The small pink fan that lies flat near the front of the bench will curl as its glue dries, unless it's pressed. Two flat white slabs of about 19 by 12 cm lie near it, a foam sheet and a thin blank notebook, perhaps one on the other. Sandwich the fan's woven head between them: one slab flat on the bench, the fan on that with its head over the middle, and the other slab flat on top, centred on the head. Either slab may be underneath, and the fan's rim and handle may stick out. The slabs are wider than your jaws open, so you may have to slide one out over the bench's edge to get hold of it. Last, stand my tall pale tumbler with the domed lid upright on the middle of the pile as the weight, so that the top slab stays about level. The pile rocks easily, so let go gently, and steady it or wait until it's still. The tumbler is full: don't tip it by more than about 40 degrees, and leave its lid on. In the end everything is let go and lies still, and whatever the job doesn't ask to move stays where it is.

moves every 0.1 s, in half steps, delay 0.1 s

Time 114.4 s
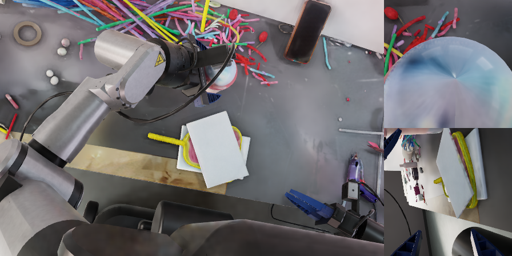C574 R606686241422534552528594481045e652609168 L558685313574565515520499402102e471632247

L498500501502498499460
L499500498500500500460
L500500500500500500460
L500500500500500500460
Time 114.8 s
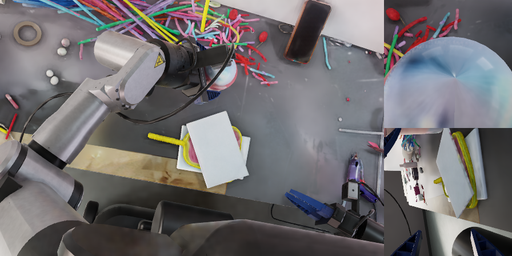C574 R606686241422534552528594481045e652609168 L558685313575565516521500402090e471632247

L500482500
L500464500
L501440502
L501428502
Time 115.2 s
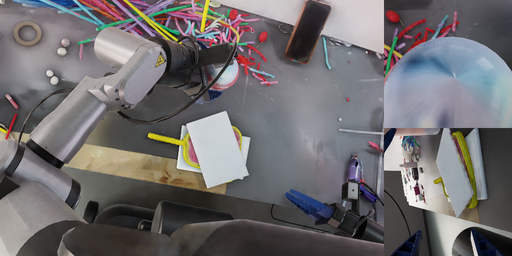C574 R606686241422534552528594481045e652609168 L558681312574565515521499402090e470632247

L509438477
L516456452
L513480454
L513492451
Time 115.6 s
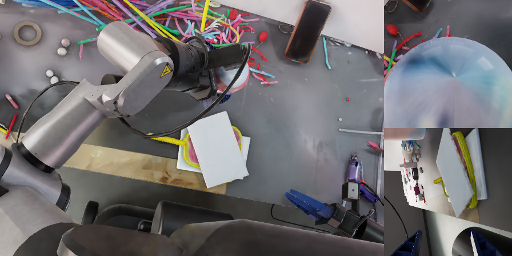C574 R606686241422534552528594481045e652609168 L560670305574565516521500402090e466631244

L514500440500500503490
L517500437
L520498438
L521500432
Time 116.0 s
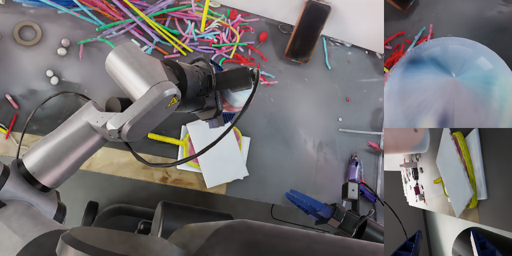C574 R606686241422534552528594481045e652609168 L562671295573566516522500402090e465633237

L519500436
L517500437
L519500433500500500490
L519500436e513512451
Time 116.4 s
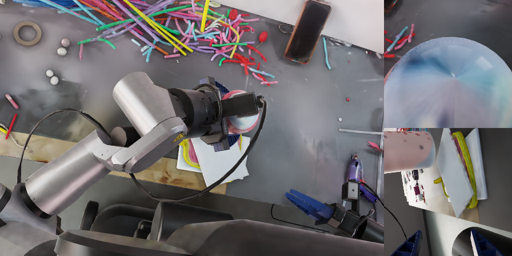C574 R606686241422534552528594481045e652609168 L565672283573567516522501402090e465634229

L517504446
L515508456
L514508461499502498490
L514504470
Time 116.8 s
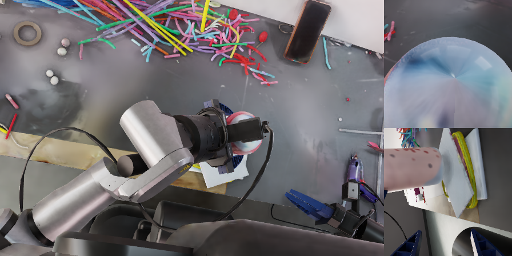C574 R606686241422534552528594481045e652609168 L567674272572567515521500402090e467636221

L508500482
L506504492
L504510499
L502514499
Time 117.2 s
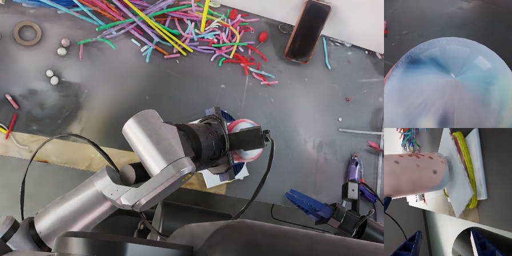C574 R606686241422534552528594481045e652609168 L568676270573567515521500402090e467636218

L504510499
L504508499
L504506499
L503506497
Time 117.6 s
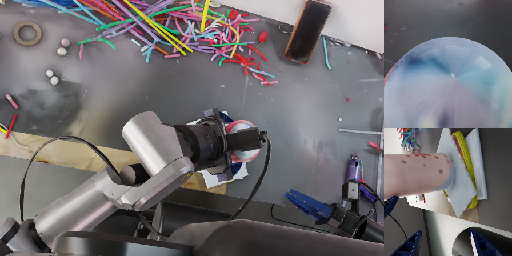C574 R606686241422534552528594481045e652609168 L568678270572567515521500402090e467636218

L503508497
L503506497
L502504499
hold
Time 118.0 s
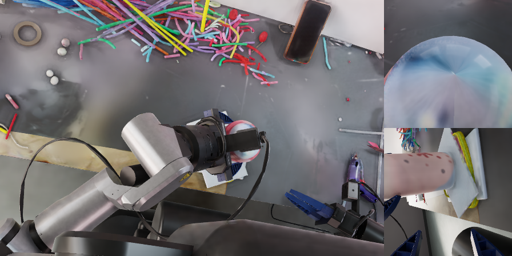C574 R606686241422534552528594481045e652609168 L568679270573567516521500402090e467636217

hold
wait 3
L500502497498500501514
L500502497498500501513
L500500497498500501512
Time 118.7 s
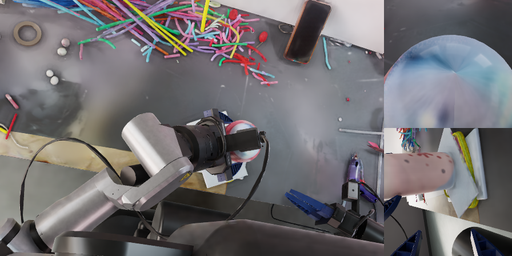C574 R606686241422534552528594481045e652609168 L568680270573567515521499402100e468636217

L503496503
L503496503
L500496503
hold
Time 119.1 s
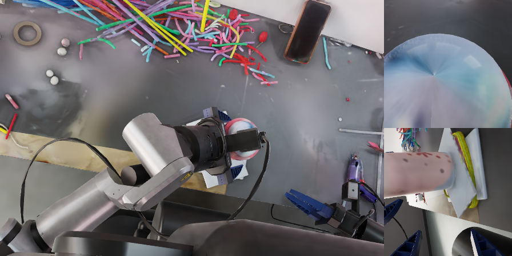C574 R606686241422534552528594481045e652609168 L568679270573567515521499402102e468636218

hold
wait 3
L490492498
L480484496
L469476492
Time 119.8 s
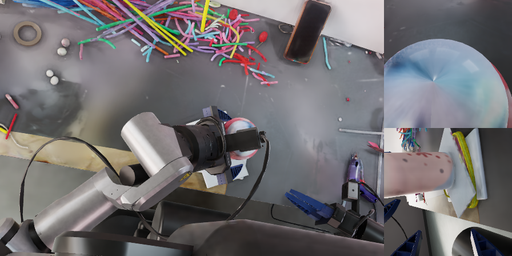C574 R606686241422534552528594481045e652609168 L567677270573567515521500402102e465635217

L464470492
L453458488
L443450486
L429440485
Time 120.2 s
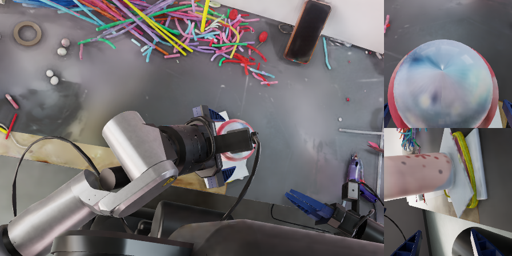C574 R606686241422534552528594481045e652609168 L559670268573567515521499402102e459630216

L418432484
L447458490
L482488497
hold
